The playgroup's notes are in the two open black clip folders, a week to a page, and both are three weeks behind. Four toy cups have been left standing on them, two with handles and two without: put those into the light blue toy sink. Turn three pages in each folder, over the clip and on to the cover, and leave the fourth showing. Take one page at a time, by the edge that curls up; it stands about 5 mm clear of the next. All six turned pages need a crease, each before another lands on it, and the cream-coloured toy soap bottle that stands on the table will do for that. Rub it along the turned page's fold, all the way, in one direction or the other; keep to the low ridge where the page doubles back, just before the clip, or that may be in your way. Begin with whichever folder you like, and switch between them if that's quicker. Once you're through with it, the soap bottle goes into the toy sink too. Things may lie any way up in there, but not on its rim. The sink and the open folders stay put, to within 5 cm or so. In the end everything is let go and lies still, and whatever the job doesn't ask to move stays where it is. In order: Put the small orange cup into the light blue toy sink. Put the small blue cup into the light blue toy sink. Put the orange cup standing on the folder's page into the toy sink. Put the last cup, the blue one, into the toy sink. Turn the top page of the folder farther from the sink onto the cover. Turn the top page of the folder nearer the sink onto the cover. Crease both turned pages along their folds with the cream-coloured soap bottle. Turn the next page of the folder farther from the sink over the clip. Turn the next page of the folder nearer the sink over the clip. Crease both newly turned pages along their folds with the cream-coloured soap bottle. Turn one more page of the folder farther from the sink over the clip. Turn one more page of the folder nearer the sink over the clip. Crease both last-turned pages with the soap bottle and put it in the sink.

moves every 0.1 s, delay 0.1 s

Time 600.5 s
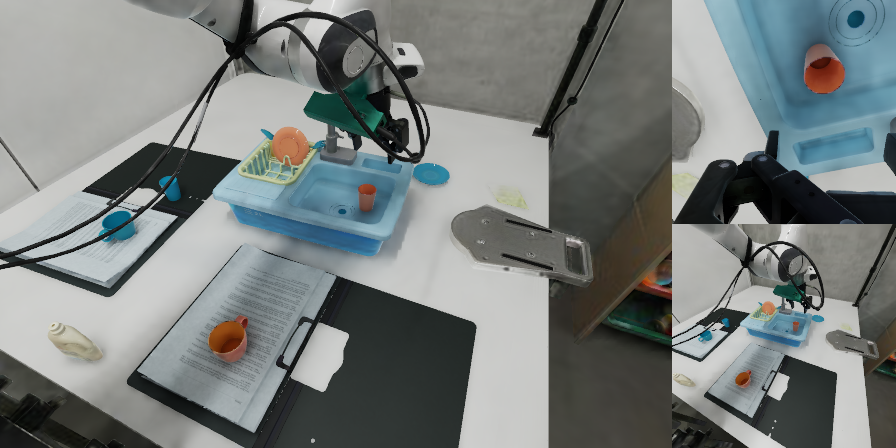C543 R518598407516596522421500561078e439500302

hold
hold
hold
hold
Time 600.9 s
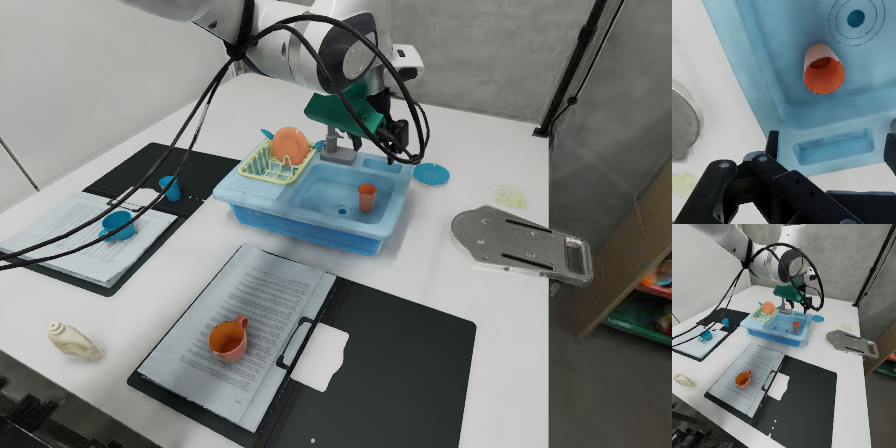C543 R518598407516596522421500561078e439501302

hold
R487502506e495499503
R452507523499496501500e482495511
R401514545498491501500e463490521
R343521560497487501500e440483529
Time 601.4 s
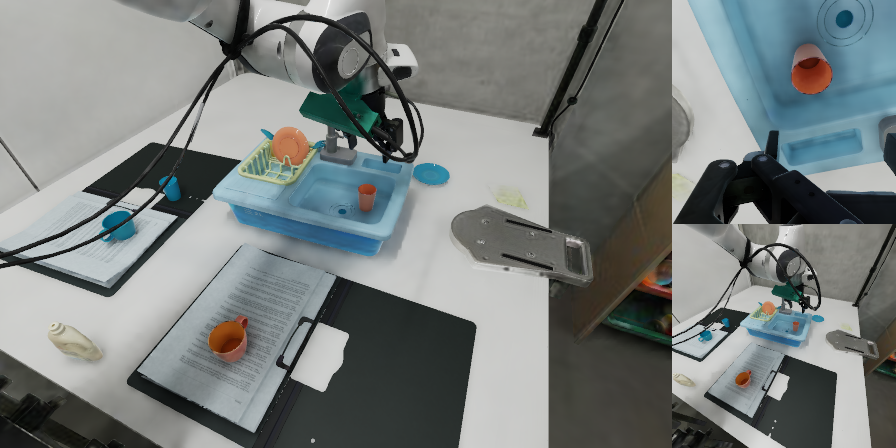C543 R513599411515596523419498559078e436501303

R369518545497490500500e449483523
R343520536496489499500e438476521
R328519519495487498500e431470515
R374511504496490498500e448470508
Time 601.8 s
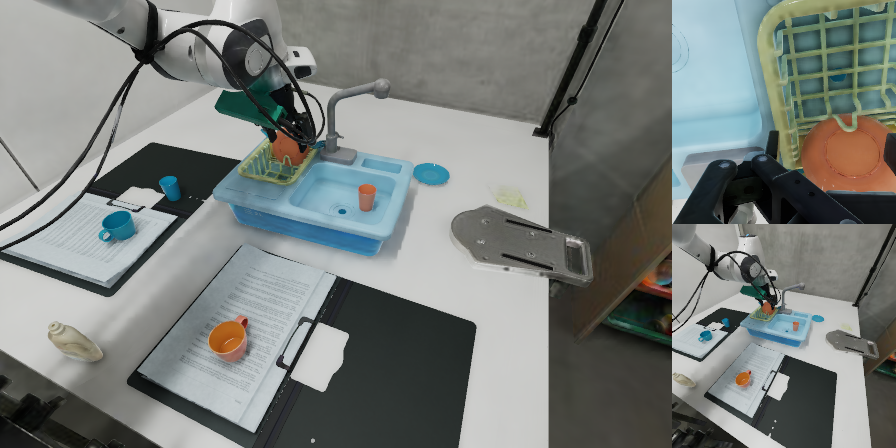C543 R465607430508597523411497546078e420500312

R355511493496489498500e441466504
R356509480496488498500e440464499
R399504476496492497500e457467495
R405503470497492497500e459468493
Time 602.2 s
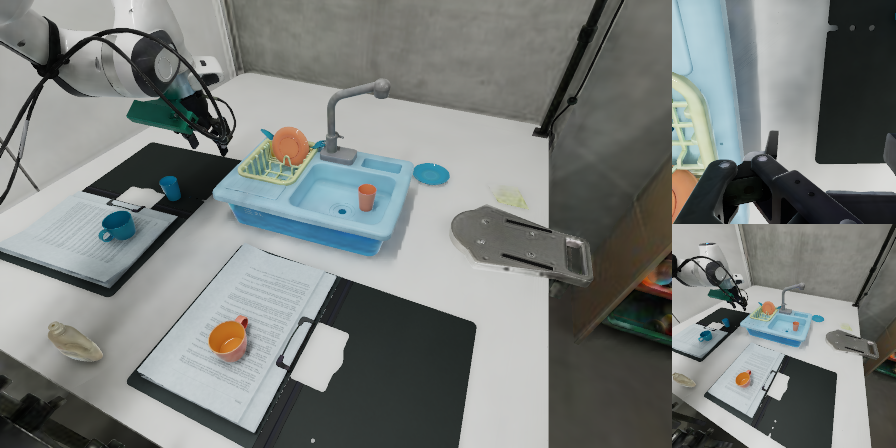C543 R418613435504597522406497533078e403497316

R437499471497495497500e472471491
R467496474498498497500e484474491
R489493479
R504492483
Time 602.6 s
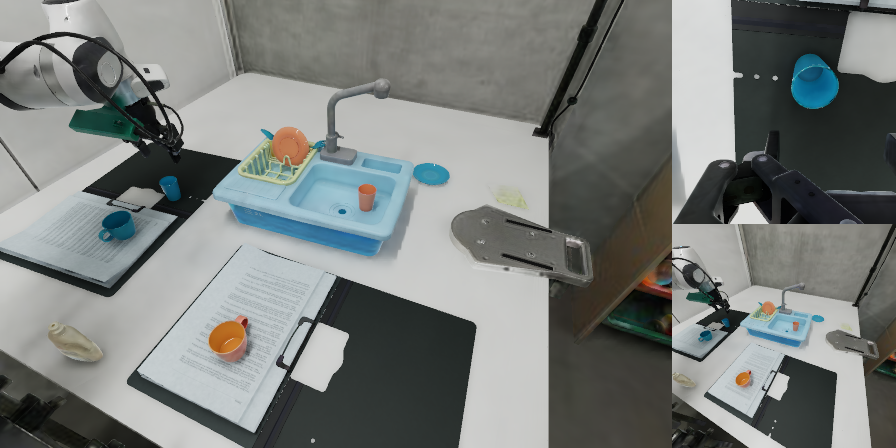C543 R395615431503598520403498526078e393494316

R508492484
R508492485
R506493486
R504495485
